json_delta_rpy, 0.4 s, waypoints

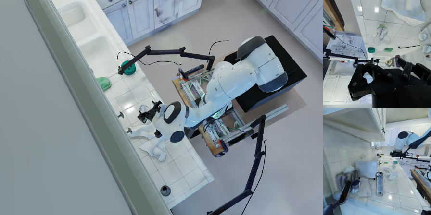R 395 -115 216, 11 -79 -61, 99 17 -4, 88. Camera 523 327 1351, -17 -33 -93, -89 46 0

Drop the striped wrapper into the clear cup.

{"done": true}
